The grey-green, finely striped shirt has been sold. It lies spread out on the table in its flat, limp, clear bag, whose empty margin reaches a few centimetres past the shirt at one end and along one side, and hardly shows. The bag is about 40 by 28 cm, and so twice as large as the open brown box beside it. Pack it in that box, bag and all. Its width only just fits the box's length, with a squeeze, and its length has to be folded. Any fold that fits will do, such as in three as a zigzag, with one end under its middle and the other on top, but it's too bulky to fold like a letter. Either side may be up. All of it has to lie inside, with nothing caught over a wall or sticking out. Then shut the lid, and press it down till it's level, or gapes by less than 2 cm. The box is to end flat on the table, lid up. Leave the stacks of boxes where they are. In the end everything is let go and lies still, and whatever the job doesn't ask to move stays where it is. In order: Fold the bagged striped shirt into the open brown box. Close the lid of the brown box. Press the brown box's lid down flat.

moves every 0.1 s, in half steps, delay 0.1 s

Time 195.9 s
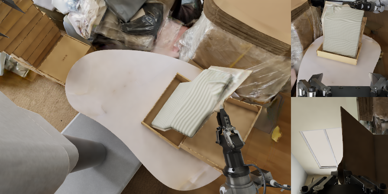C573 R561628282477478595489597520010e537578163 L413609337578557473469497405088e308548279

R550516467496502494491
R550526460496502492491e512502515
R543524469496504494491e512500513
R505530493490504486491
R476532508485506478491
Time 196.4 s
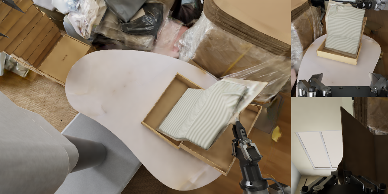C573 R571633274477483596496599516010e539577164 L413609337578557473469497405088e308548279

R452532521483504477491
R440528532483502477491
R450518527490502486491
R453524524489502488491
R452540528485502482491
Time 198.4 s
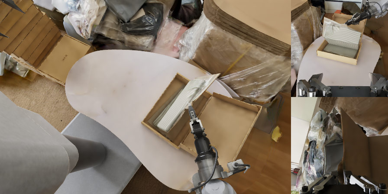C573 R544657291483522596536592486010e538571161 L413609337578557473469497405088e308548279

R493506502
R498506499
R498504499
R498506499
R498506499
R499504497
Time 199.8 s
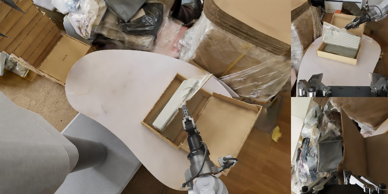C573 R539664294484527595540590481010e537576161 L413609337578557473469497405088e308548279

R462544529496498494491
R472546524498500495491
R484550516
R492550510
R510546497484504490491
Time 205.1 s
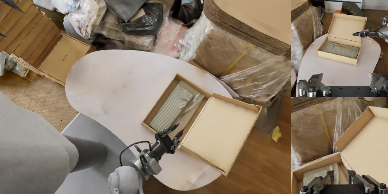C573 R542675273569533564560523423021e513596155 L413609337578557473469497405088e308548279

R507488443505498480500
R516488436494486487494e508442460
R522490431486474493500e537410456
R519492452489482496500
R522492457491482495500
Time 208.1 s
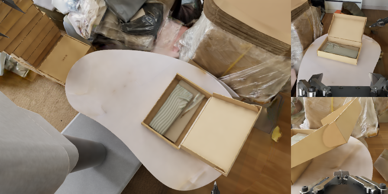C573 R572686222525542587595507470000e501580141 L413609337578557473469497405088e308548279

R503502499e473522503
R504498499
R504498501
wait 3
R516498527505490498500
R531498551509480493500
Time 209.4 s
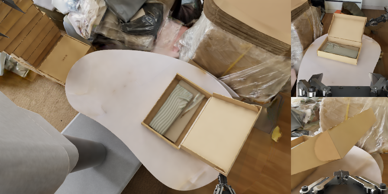C573 R580685237509531595600502490000e507597153 L413609337578557473469497405088e308548279

R488444553501488498500
R462422561499478497500e494466470
R448418562496474499500e495464471
R442424562492474499500
R435430564490472499500
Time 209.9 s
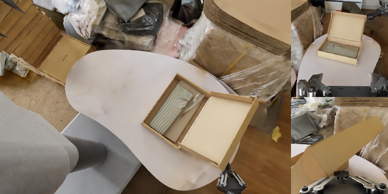C573 R574671250494533594600501506000e510593152 L413609337578557473469497405088e308548279

R436448562491472497500
R440464555491476497500
R447472549492480499500
R446482551490478499500
R445490553489478496500
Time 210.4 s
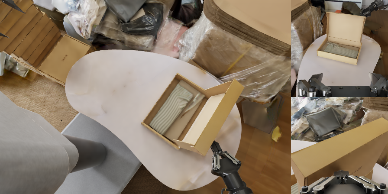C573 R560661264476542587597501526000e516583149 L413609337578557473469497405088e308548279

R447490553491480497500
R447500555491482497500
R448508556491484495500
R451508555491486495500
R455516554491490497500
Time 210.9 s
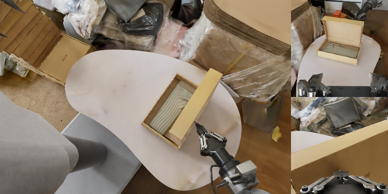C573 R548661277465552578592501540000e523583153 L413609337578557473469497405088e308548279

R458524557491492495500
R459526556493494495500
R462530554492496497500
R467538552492500497500
R469540551494500498500
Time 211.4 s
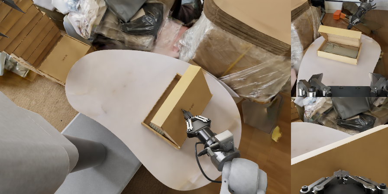C573 R539669290464560571590501545000e526590160 L413609337578557473469497405088e308548279

R471546547496502499500
R478554545496506499500
R478556539496506499500
R482558534496504499500
R486560527496504499500
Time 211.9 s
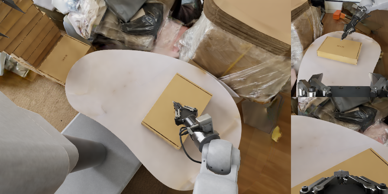C573 R533682301468564570591500542000e524601168 L413609337578557473469497405088e308548279

R488556521496504501500
R491542514496504501500
R497532509
R495530507
R496528505
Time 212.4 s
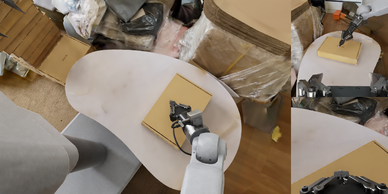C573 R531693305470566569592501539000e521607174 L413609337578557473469497405088e308548279

R496522505
R497512503
R497510501
R497512501
R496516501
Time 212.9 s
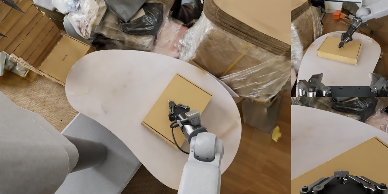C573 R531697305470566569592501539000e520609176 L413609337578557473469497405088e308548279

R496516501
R497516501
R497510501
R497504501
hold
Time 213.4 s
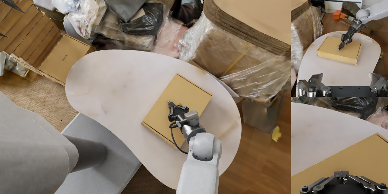C573 R531699305470566569592501539000e520610177 L413609337578557473469497405088e308548279

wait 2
R503468486
R509436469
R521424452501500498514
R522430444501500498513
R519446439500500500531
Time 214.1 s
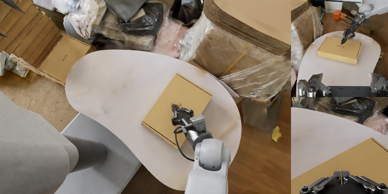C573 R534689299470566569592501539005e522603169 L413609337578557473469497405088e308548279

R519458445500498500523
R517470453500498500515
R512480472
R508484477500500500521
R506482477500500500521
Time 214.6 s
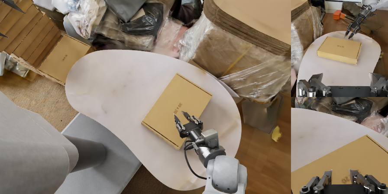C573 R538681288470566569592501539034e524592160 L413609337578557473469497405088e308548279

R509484475500500500515
R507486481
R505488485
R505488487
R504488489
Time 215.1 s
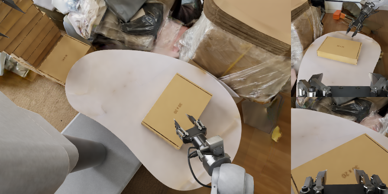C573 R540678283471566569592501538052e524588157 L413609337578557473469497405088e308548279

R504490489
R503490491
R503492492
R501494496
R501496498
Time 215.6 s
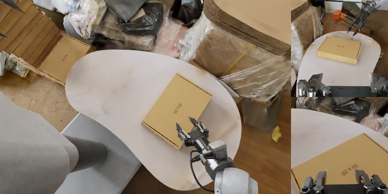C573 R541676280471566569592501538052e524585156 L413609337578557473469497405088e308548279

R498496499
hold
hold
hold
hold
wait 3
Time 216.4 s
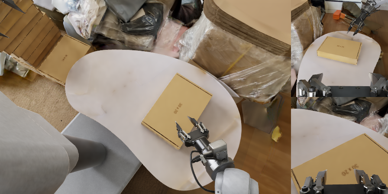C573 R541676280470566569592501539052e524585155 L413609337578557473469497405088e308548279

hold
hold
hold
hold
hold
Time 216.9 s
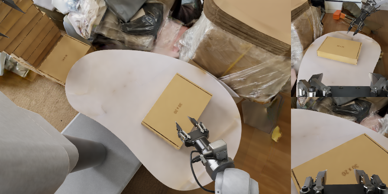C573 R541676280470566569592501539052e524585155 L413609337578557473469497405088e308548279

hold
hold
hold
hold
hold
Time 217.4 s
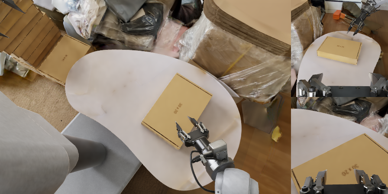C573 R541676280470566569592501539052e524585155 L413609337578557473469497405088e308548279

done
